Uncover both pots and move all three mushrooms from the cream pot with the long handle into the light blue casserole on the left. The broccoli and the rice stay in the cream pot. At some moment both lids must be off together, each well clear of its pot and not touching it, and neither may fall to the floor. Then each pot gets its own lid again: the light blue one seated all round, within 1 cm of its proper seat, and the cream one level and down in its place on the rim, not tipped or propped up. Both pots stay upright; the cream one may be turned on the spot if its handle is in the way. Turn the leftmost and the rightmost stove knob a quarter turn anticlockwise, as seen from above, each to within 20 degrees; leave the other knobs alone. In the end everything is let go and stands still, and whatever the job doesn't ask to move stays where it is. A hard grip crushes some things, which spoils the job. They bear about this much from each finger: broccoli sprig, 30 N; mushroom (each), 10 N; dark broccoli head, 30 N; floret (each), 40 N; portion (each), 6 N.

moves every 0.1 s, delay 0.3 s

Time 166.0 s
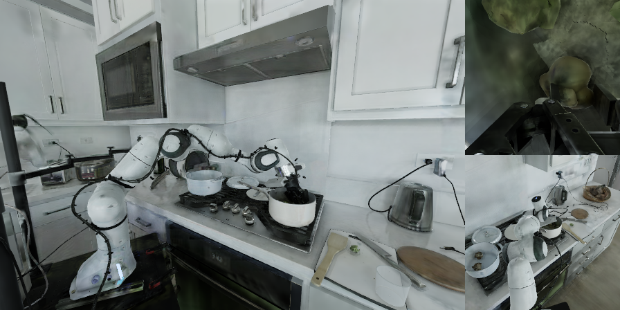C510 R583596435536590476467536587035e440522437

R500500500500500500506
R500500500500500500506
R500500500500500500505
hold
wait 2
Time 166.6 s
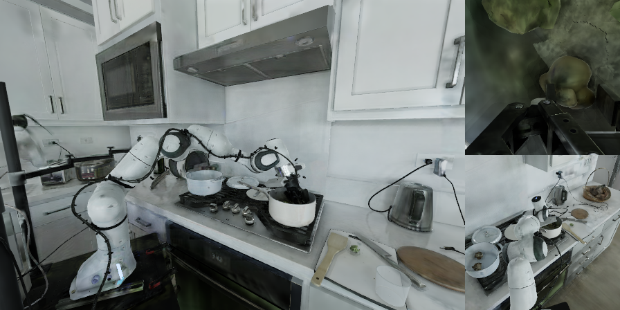C510 R583596435536590476467536587042e440522437

R500500500500500500493
R500500500500500500493
R500500500500500500495
hold
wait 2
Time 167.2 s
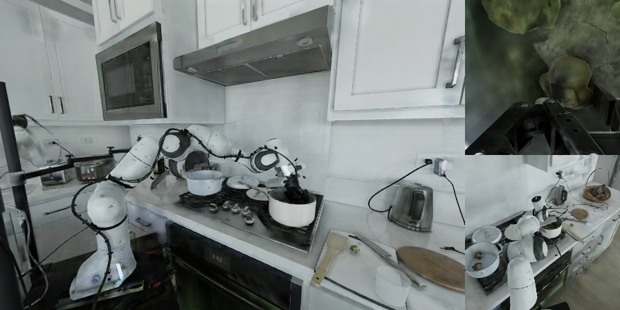C510 R583596435536590476467536587035e440522437

R500500500500500500506
R500500500500500500506
R500500500500500500505
hold
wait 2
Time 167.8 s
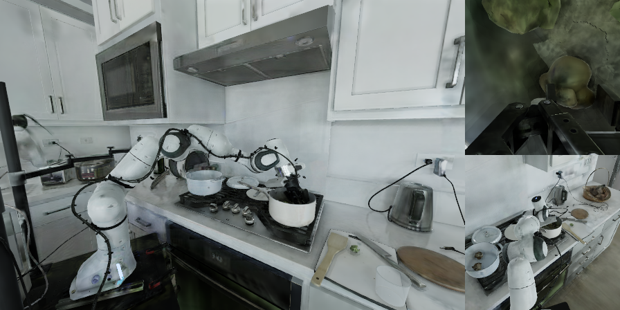C510 R583596435536590476467536587042e440522437

R500500500500500500493
R500500500500500500493
R500500500500500500495
hold
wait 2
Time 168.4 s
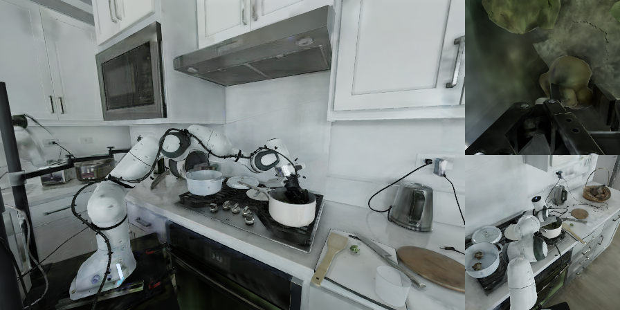C510 R583596435536590476467536587035e440522437

R500500500500500500506
R500500500500500500506
R500500500500500500505
hold
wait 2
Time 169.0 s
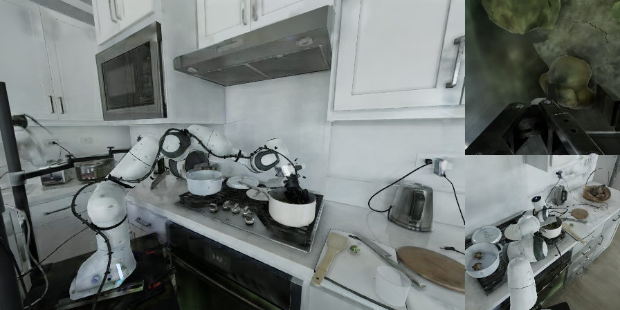C510 R583596435536590476467536587041e440522437

R500500500500500500493
R500500500500500500493
R500500500500500500495
hold
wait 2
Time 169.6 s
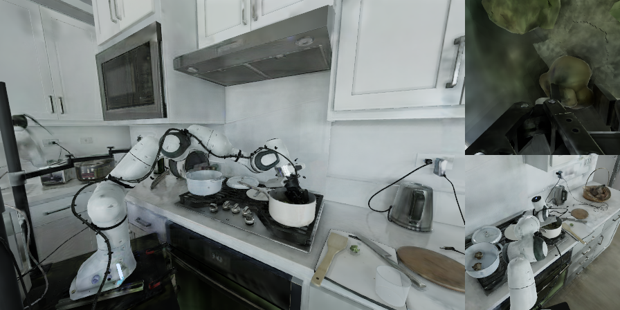C510 R583596435536590476467536587035e440522437

R500500500500500500506
R500500500500500500506
R500500500500500500505
hold
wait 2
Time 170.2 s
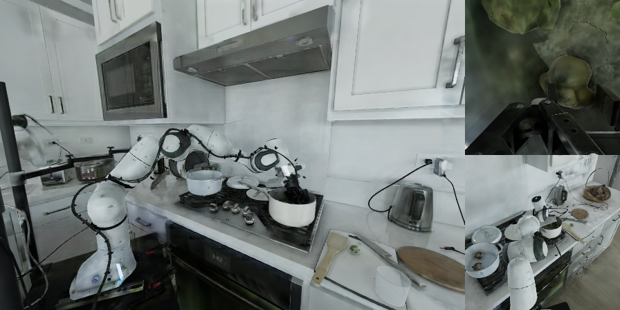C510 R583596435536590476467536587041e440522437

R500500500500500500493
R500500500500500500493
R500500500500500500495
hold
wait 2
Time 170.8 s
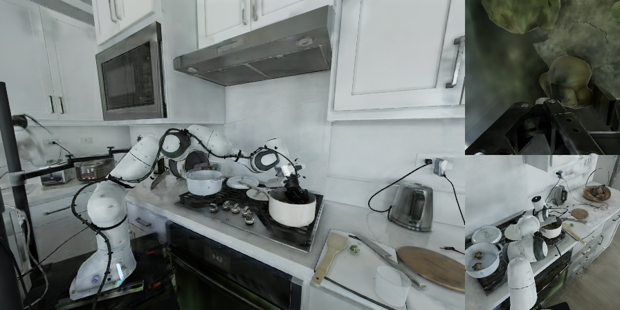C510 R583596435536590476467536587035e440522437

R500496500
R500491500
R499487499
R498484499
R497487499
R497490499
R496493499
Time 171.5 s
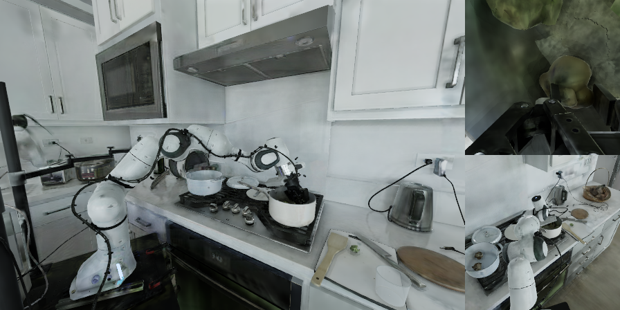C510 R583594436537590476468536587035e440522437

R495495499
R495495499
R495496499
R496496499
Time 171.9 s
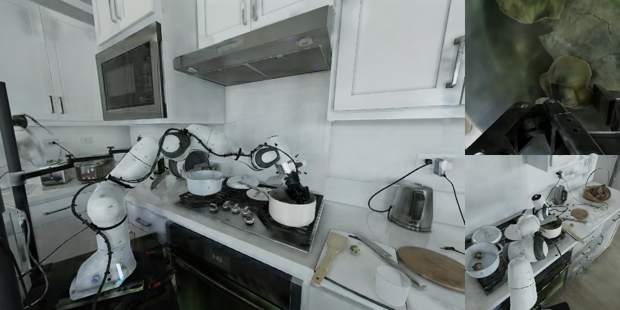C510 R584593435537590476468536587035e440522437

R496497499
R497498500
R497500500
R497501500
R498502500
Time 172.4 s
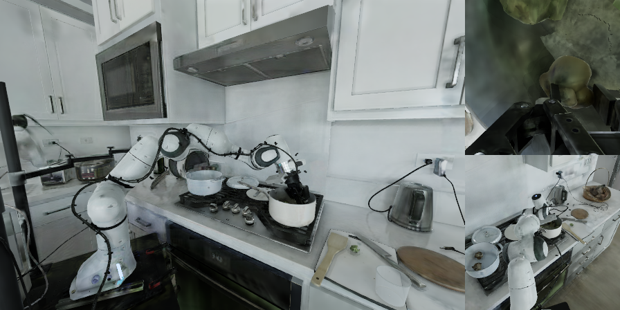C510 R583591435537590476468536587035e440522437

R498502501
hold
hold
hold
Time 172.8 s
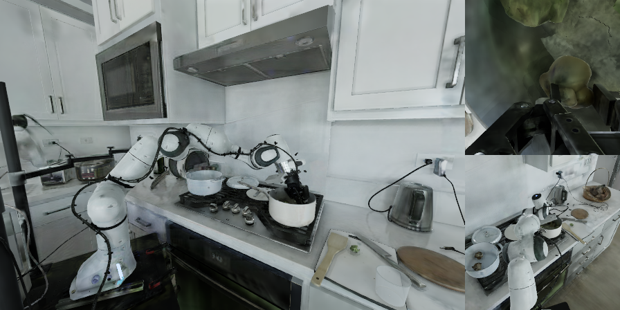C510 R583592435536590476467536587035e440521437

hold
hold
R496483501
R491466502
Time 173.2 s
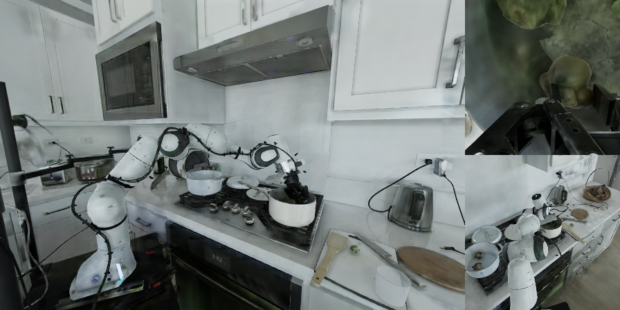C510 R582592435536590477467536587035e439521437

R485452504
R479444504
R472441506506498501500
R468441508512496501500
R454451516514492502500
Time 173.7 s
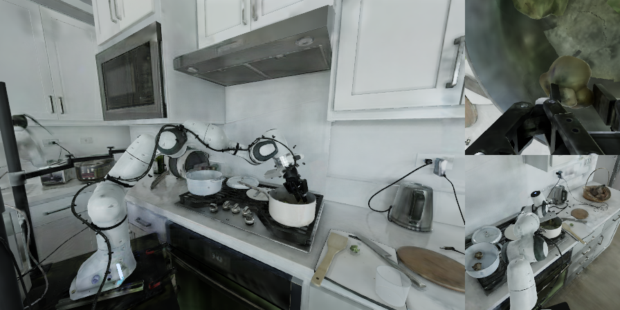C510 R580580437538590477467536587035e435516435

R441462525515489502500
R427480536512488503500
R418492544510487502500
R414501547508487502500
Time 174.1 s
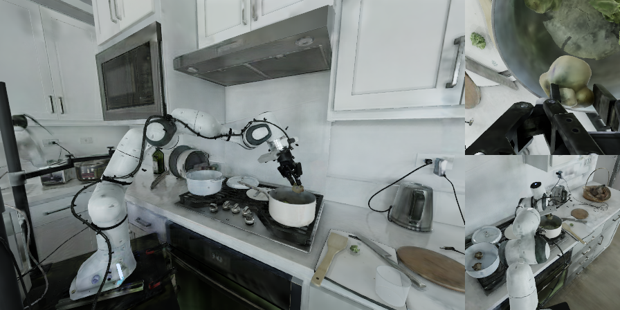C510 R571563440539591488462529588035e425506431

R412504545507487501500
R413503542507488500500
R414501539507489500500
R416500538507489499500
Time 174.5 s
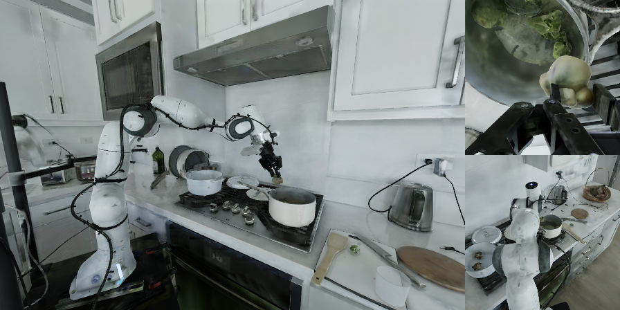C510 R548560455537593500448520583035e407495424

R418499538507490499500
R420500538506491499500
R422500538506491499500
R425500539505491500500
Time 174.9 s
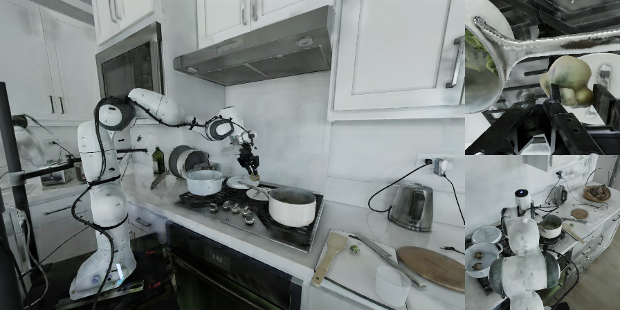C510 R523561470535593511436516575035e391489415

R427501540505491500500
R429501541505492500500
R431501543506492500500
R432501544506492500500
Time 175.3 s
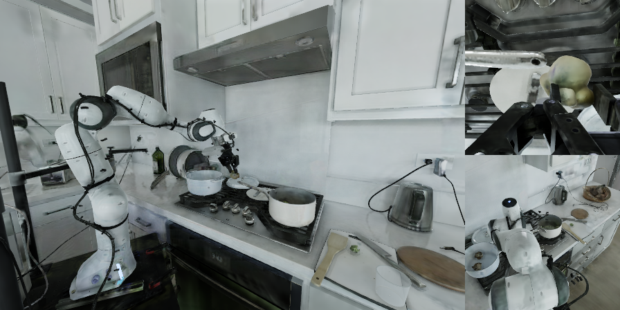C510 R500562482533593517427513567035e379488407

R432500545506492501500
R433502547507492502500
R434504549507491503500
R455518544506494503500
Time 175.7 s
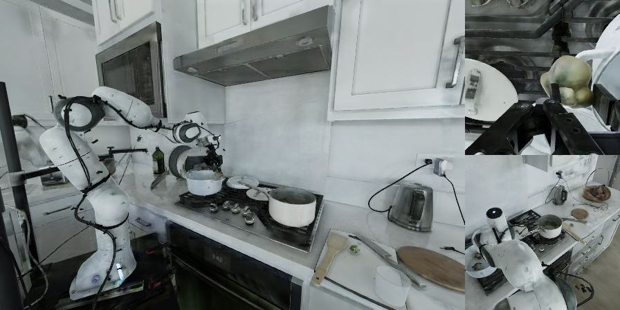C510 R474565498530592524418512556034e370489400

R475531540505498502500
R499543532504501502500
R514550529504503503500
R523552528503504503500
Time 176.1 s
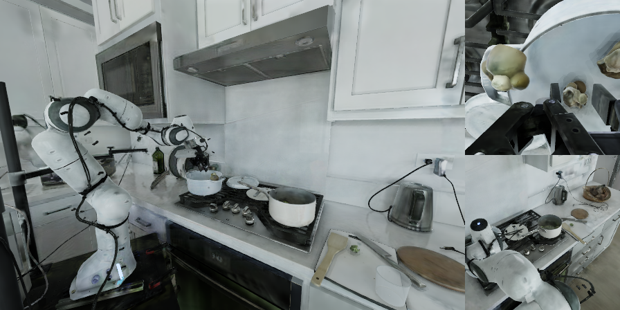C510 R455569511527592530412511546034e368490398

R526552529503504503500
R526544526503505503500
R525536523502505503500
R522520517502505503500
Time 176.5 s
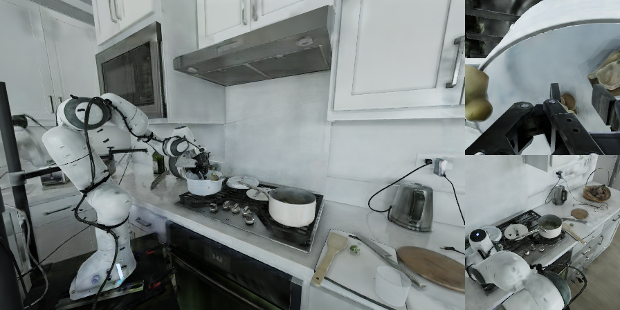C510 R455583516526591531411510545034e372488404

R520507513503505502500
R519498511503505502500
R518495509503505502500
R517494508503505502500
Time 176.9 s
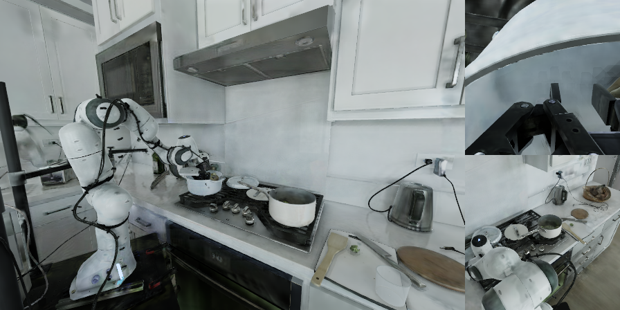C510 R458595520525592531411509544034e379488414

R516495508503505502500
R514497507502504501500
R510500505
R505502503
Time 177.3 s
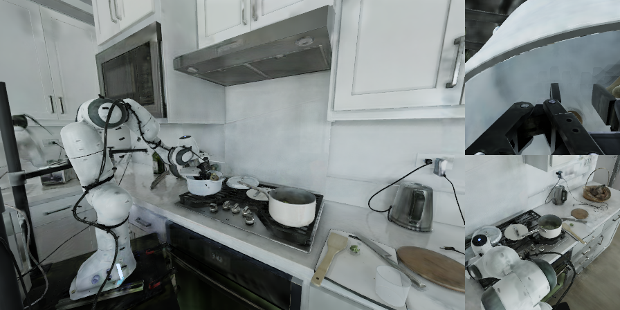C510 R459594521525591532412508546034e380488415

R502501501
hold
hold
R499499499
